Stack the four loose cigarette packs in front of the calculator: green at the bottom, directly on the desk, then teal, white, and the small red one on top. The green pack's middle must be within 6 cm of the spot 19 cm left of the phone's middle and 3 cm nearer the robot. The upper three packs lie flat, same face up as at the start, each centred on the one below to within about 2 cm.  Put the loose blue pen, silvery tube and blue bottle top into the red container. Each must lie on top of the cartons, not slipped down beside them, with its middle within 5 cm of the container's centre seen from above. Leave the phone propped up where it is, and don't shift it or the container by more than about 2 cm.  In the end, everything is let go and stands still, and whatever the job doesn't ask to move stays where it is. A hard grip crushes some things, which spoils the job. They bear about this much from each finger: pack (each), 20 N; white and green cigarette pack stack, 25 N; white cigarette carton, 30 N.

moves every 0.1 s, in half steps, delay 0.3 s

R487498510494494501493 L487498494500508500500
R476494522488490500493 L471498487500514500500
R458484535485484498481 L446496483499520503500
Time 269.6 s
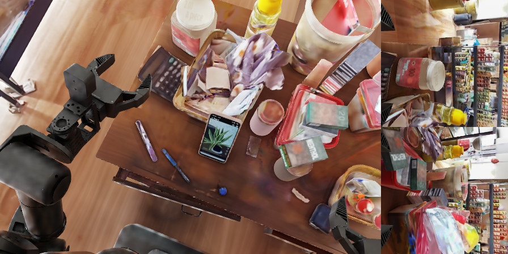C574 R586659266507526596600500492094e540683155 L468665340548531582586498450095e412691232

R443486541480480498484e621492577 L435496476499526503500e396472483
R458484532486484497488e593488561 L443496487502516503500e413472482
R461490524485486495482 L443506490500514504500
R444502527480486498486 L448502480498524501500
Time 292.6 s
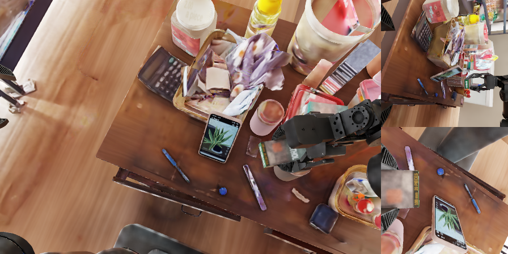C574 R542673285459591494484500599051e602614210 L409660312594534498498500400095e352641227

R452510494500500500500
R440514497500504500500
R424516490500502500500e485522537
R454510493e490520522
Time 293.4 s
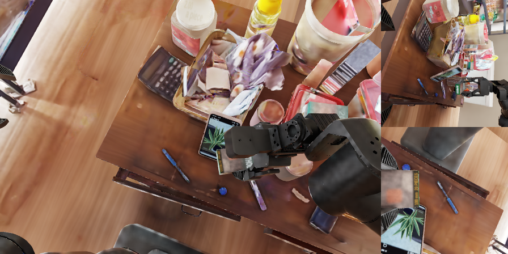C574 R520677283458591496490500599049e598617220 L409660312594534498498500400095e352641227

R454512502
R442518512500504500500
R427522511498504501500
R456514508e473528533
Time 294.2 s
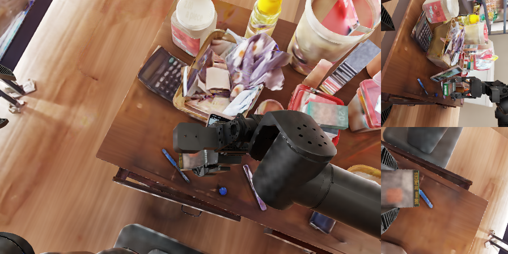C574 R498683287458591498495500600049e586623236 L409660312594534498498500400095e352641227

R459516513498504501500
R447522525500508500500
R431524525
R458516516
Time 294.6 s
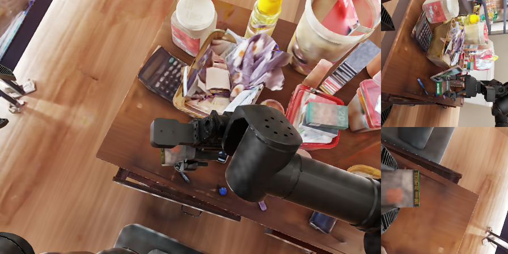C574 R488687291458591500498499600049e578628244 L409660312594534498498500400095e352641227

R462518518500504500500
R448524526499506498500
R433526524498506501500
R461518516
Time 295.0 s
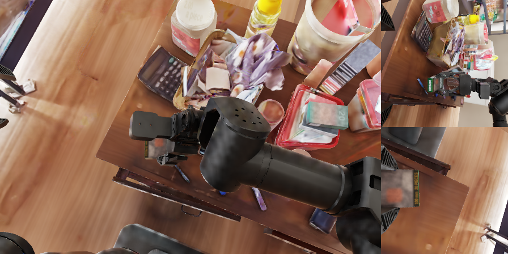C574 R478690295458591501501500600049e568631249 L409660312594534498498500400095e352641227

R464524517
R452530529502504499500
R449532524
R471536517
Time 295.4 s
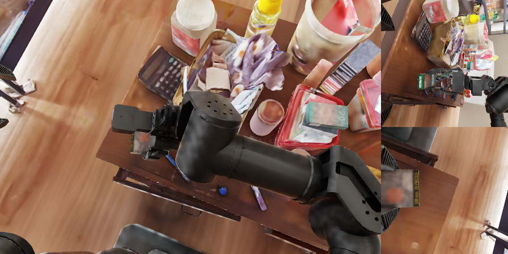C574 R468694299458591502504500600049e559634253 L409660312594534498498500400095e352641227

R488540514500502500500
R491540508
R490532506
R491524505
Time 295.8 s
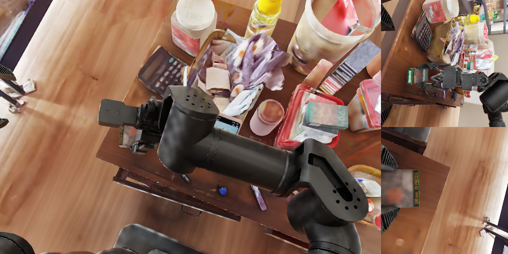C574 R463700302458591502505500600049e553637255 L409660312594534498498500400095e352641227

R495520503
R496518500
R497516499
R496516500
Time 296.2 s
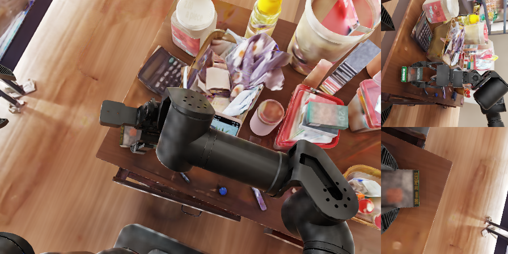C574 R462705304458591502505500600049e551639255 L409660312594534498498500400095e352641227

R497516502
R496516500
R497512499
R497508499500500500515
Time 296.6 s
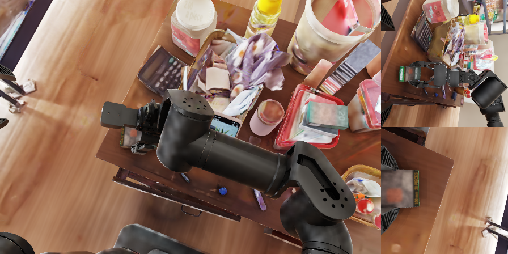C574 R462708304458591502505500600049e551640254 L409660312594534498498500400095e352641227

R497504502500500500515
R497504502500500500511
R497502499500500500505
hold
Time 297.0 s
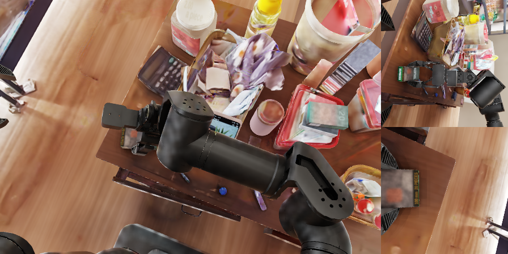C574 R462709304458591502505500600060e551641254 L409660312594534498498500400095e352641227

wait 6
R503478501
R504456500
R515420502
R533400504
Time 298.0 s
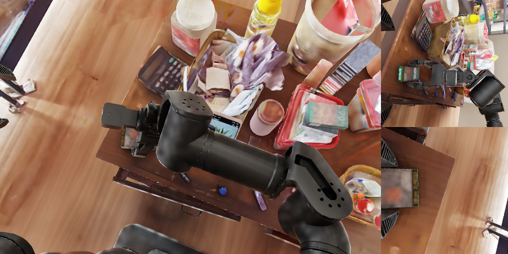C574 R462708303458591502506500600063e551639255 L409660312594534498498500400095e352641227

R545388508
R548388506
R561396508
R570402507503502501500
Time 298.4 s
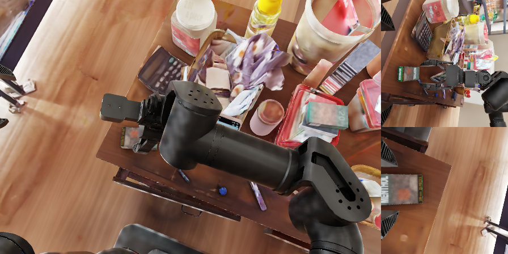C574 R468688303458591501505501600063e557630255 L409660312594534498498500400095e352641227

R571428506
R566450505
R564462501
R542474500
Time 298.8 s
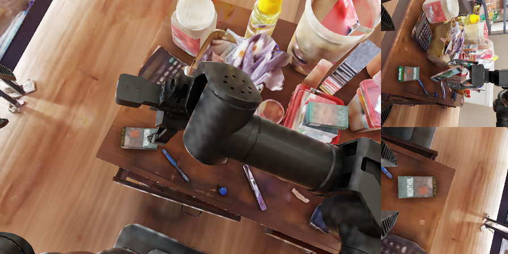C574 R482671304458591503506500600063e567620252 L409660312594534498498500400095e352641227

R545484501500502500505
R560488499500502500505
R576486503
R549490501
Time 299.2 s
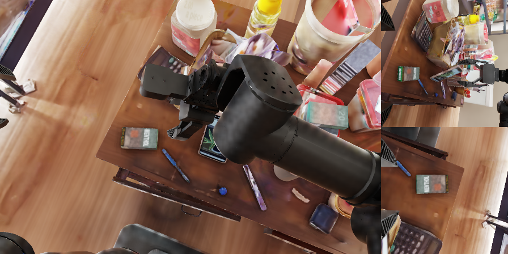C574 R493667304458591503507500600065e575616247 L409660312594534498498500400095e352641227

R548496502
R560500499
R576500503
R550500502
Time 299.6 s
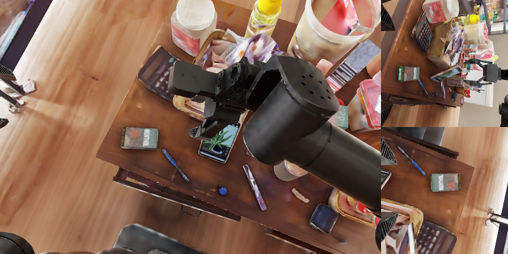C574 R502666305458591503507500600067e581615242 L409660312594534498498500400095e352641227

R550500502500504500500
R564500501
R579500504
R551500504
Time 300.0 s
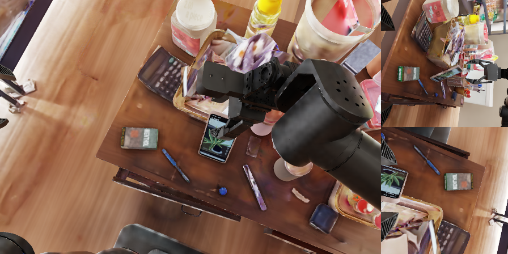C574 R514666305458591503508500600067e587614236 L409660312594534498498500400095e352641227

R552502506500504500500
R563502504
R577502508500506500500e521514469
R573500505e518514471
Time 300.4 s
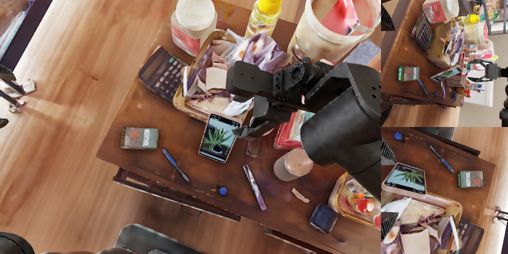C574 R528667306458591504509500600067e593615229 L409660312594534498498500400095e352641227

R573496505
R578492505
R553496503
R553496503
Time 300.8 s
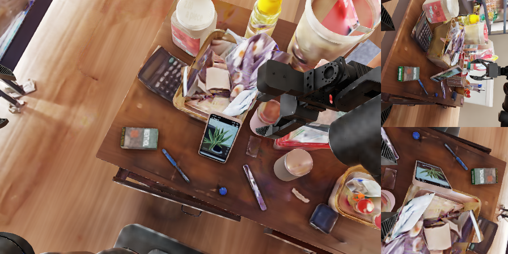C574 R543667307458591504510500599067e596616224 L409660312594534498498500400095e352641227

R564492501500502500500
R579492504
R551492504
R553494503
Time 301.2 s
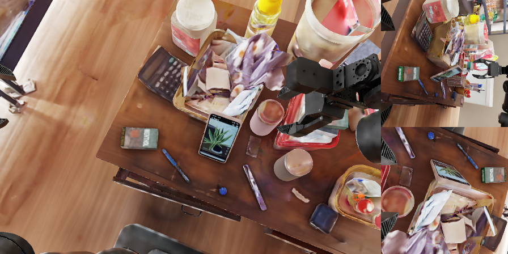C574 R554666307458591505511500599067e597616221 L409660312594534498498500400095e352641227

R565494503
R579494504
R554496500
R545502501
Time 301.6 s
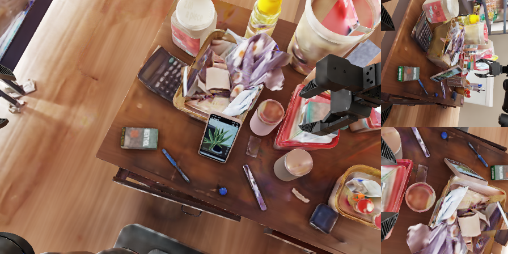C574 R566665308458591505511500599067e598616219 L409660312594534498498500400095e352641227

R545506501
R545510501
R534508503
R527506502
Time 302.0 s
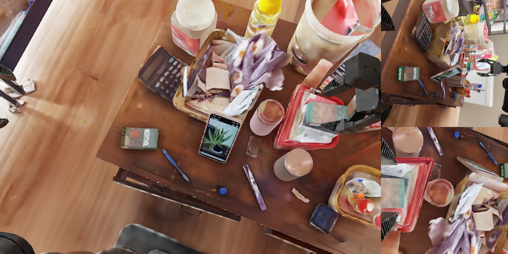C574 R576666308458591505512499599067e599616219 L409660312594534498498500400095e352641227

R517504501
R509508499
R502512499e502490499
R503514501e502490499
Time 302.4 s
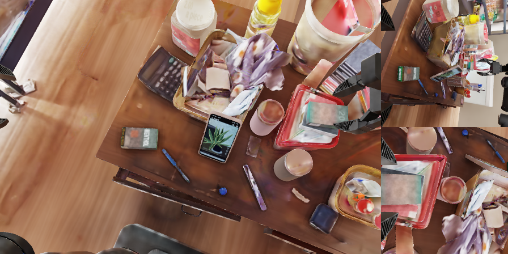C574 R580667309458591506512500599067e598617219 L409660312594534498498500400095e352641227

R507508500
R505508501
R501510502
R500508500
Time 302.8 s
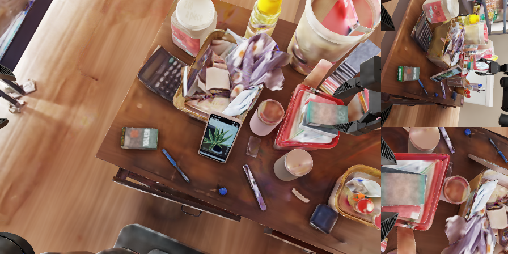C574 R581670309458591505512500599067e598616219 L409660312594534498498500400095e352641227

hold
hold
hold
hold
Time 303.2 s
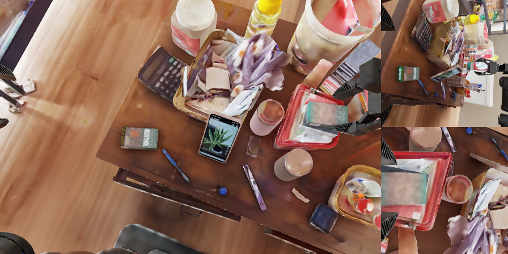C574 R581671309458591505512500599067e598617219 L409660312594534498498500400095e352641227

R494512501
R489526502
R486532499498502501500
R486530499
R490516499500500500495
R495506499500498500495
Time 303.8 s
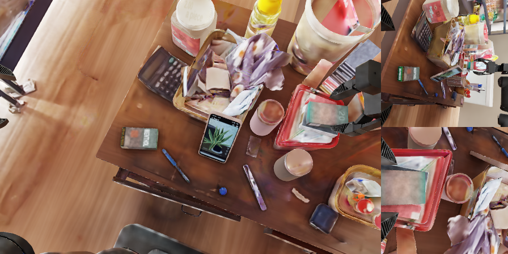C574 R580676310458591506513500599067e598618219 L409660312594534498498500400095e352641227

R497500499500500500490
R499500498500500500490
R499500498500500500490
R502500499500500500490
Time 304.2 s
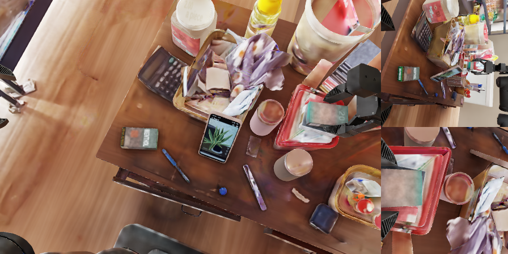C574 R579677310458591506513499599060e598619219 L409660312594534498498500400095e352641227

R502500499500500500490
R502500499500500500490
R502500499500500500493
R500500500500500500495
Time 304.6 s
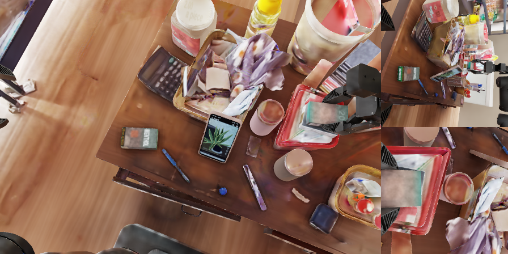C574 R578677310458591506513499599050e598619219 L409660312594534498498500400095e352641227

hold
hold
hold
R500484500500500500505
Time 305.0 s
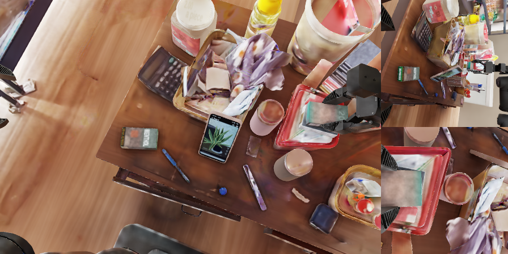C574 R578677310458591506513499599047e598618219 L409660312594534498498500400095e352641227

R500470500
R501450502
R499442503
R498460504
R498484504
R498496501
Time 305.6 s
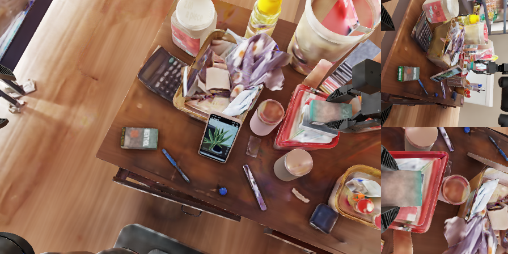C574 R579669309458591506513500599047e598616219 L409660312594534498498500400095e352641227

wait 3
R478494494
R459494490
R440492485500496500500
R431492483
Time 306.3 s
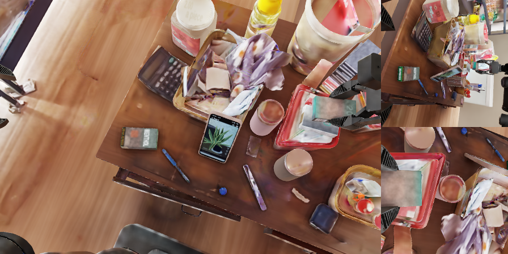C574 R576667309458591506513500599047e599615219 L409660312594534498498500400095e352641227

R429490482
R430490481
R430490481502496499500
R429490479
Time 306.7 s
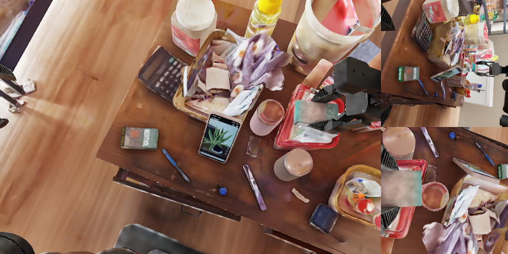C574 R564666306458590505512500599047e599614217 L409660312594534498498500400095e352641227

R455492487
R453492488
R440492485500498500500
R425490480
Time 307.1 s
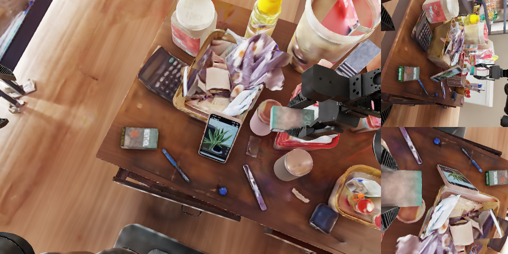C574 R552665302458591504511500599047e599613217 L409660312594534498498500400095e352641227

R453492488
R453492491
R439492488502498499500
R424490482e486510527
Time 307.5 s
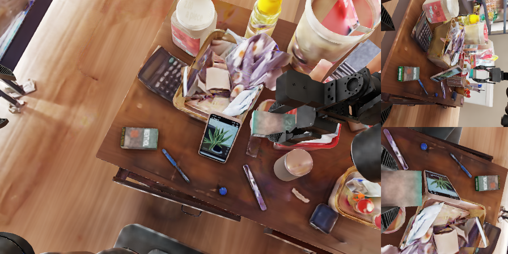C574 R541664299458591504510501600047e598612219 L409660312594534498498500400095e352641227

R453494488e491512520
R450496490
R438496490500498500500
R423494488500494500500
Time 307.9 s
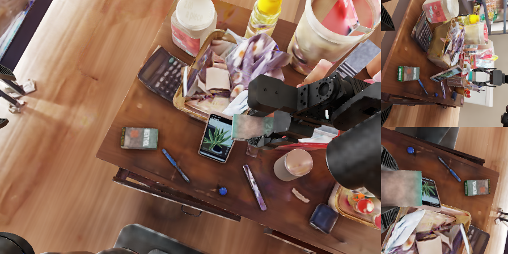C574 R530662296458591504509500600047e596612223 L409660312594534498498500400095e352641227

R452496494
R452500501
R439502506501498502500
R425504503
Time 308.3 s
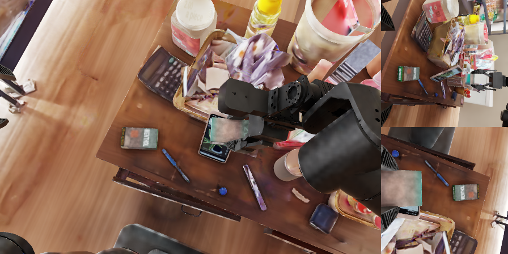C574 R518661295458591503508500600047e592613229 L409660312594534498498500400095e352641227

R455504503
R458516504500498500500
R446528511
R433536510500496500500e454536544
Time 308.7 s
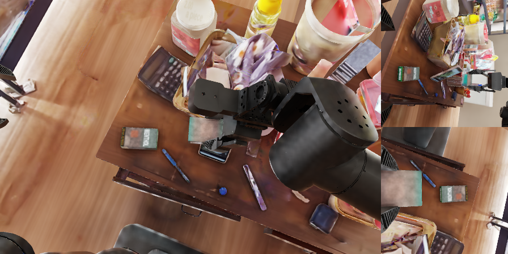C574 R507662295458591503506500600047e587614237 L409660312594534498498500400095e352641227

R461524505e472528526
R460528503
R451536511
R440546508
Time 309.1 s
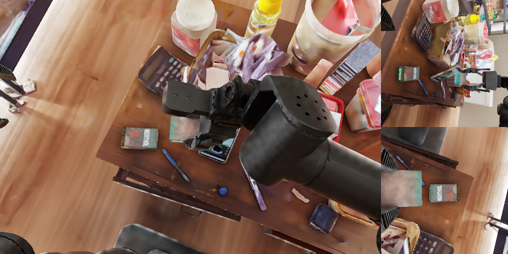C574 R497668297458591502505500600047e580618243 L409660312594534498498500400095e352641227

R466530506
R466532506
R456542512
R443552506497498499500
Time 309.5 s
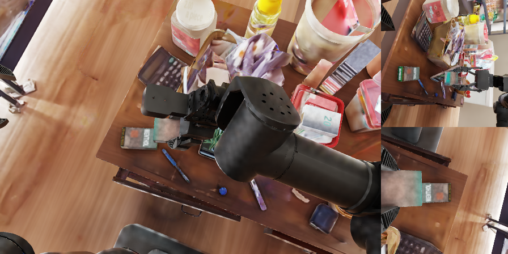C574 R487674298458591502505500600047e573623248 L409660312594534498498500400095e352641227

R465534504
R468534505
R458546511
R448556506
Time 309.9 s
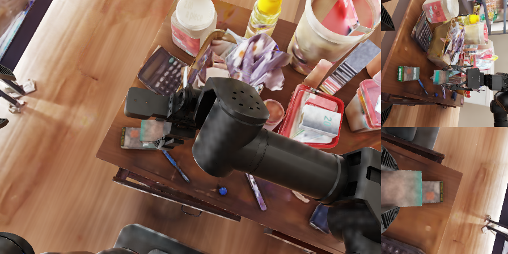C574 R478682301458591502505500600047e565629252 L409660312594534498498500400095e352641227

R467536503
R474534504500498500500
R475538508e480510505
R473540502e480512505
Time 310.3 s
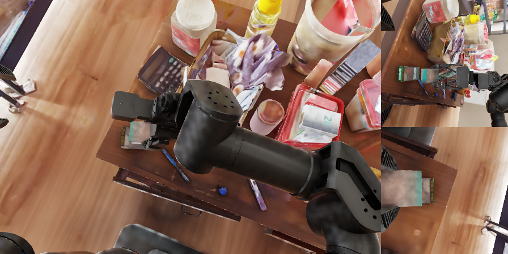C574 R471690301458591501504501600047e560632254 L409660312594534498498500400095e352641227

R480530502
R483526503
R488518503
R492516502
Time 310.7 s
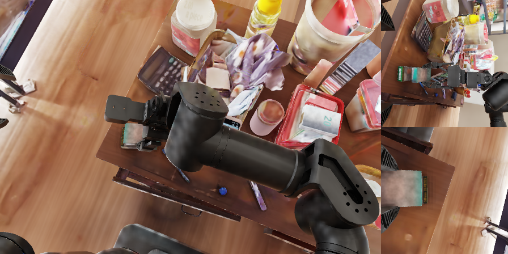C574 R466697303458591502504500600047e556635255 L409660312594534498498500400095e352641227

R492514502
R494516501
R494514501
R496514500
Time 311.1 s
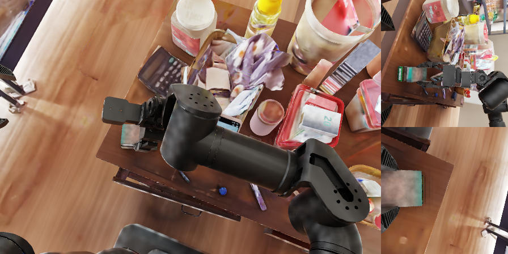C574 R465700303458591501504500600047e554636255 L409660312594534498498500400095e352641227

R496514500
R496512500
R496506500501500502516
R497502502501500502516
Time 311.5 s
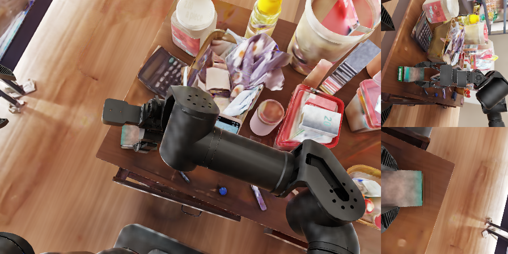C574 R464702303458591501504500600047e553638255 L409660312594534498498500400095e352641227

R498502501500498500512
R498500501500500500505
hold
hold
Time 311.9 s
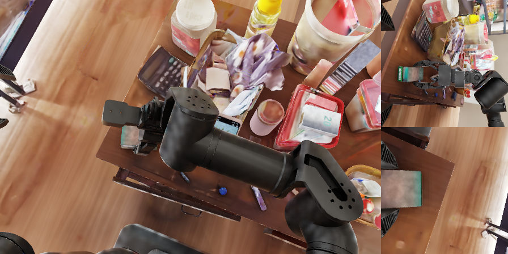C574 R464703303458591501504500600061e553638255 L409660312594534498498500400095e352641227

hold
hold
hold
hold
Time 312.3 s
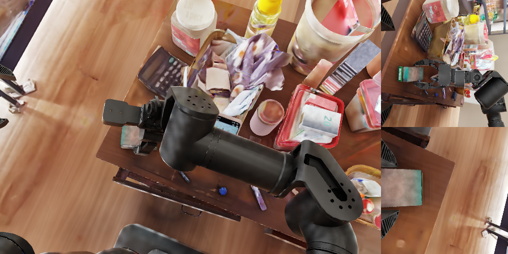C574 R464703303458591502504500600062e553637255 L409660312594534498498500400095e352641227

hold
R504478500
R507456500
R525422506
R540404509502502499500
R554396512503504498500
R559398509502504496500
R576408510502504496505
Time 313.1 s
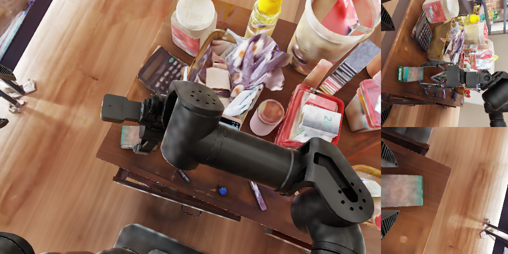C574 R468690303458591501504501600062e557631255 L409660312594534498498500400095e352641227

R587418509502506496505
R586446507501506497506
R575468504501504497500
R573480501
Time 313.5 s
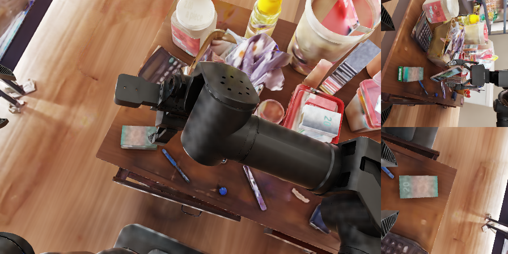C574 R484670304460592503508500600065e567619252 L409660312594534498498500400095e352641227

R548488499501502497500
R552496501501504497500
R564500499501504497500
R578500502501506497500
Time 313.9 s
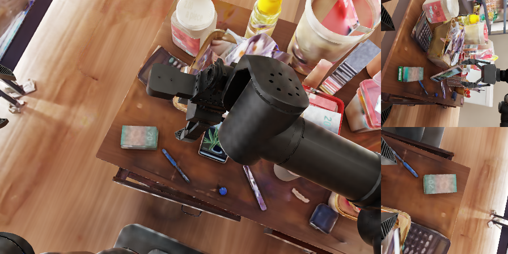C574 R495667305461592504509500600068e576615247 L409660312594534498498500400095e352641227

R550500498
R551502500501504497500
R563504497500504496500
R579504499500506496500
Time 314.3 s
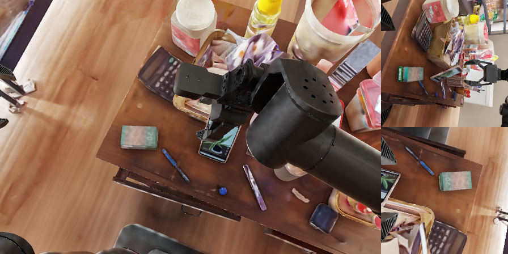C574 R508667304463593504512500599068e583613240 L409660312594534498498500400095e352641227

R551502500
R551504500500506496500
R564504499499510494500
R569504498499510494500
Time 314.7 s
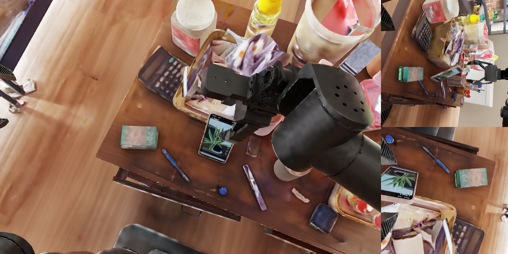C574 R520668304465593505515500599068e589612234 L409660312594534498498500400095e352641227

R567500499500508496500
R573500501500508496500
R574500502501510495500
R571500502500508496500
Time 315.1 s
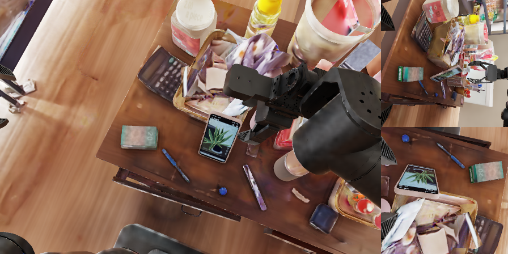C574 R531669303468595506520500598068e592611230 L409660312594534498498500400095e352641227

R574498500
R580498501499504498500e518510468
R555498502e511512479
R549500501
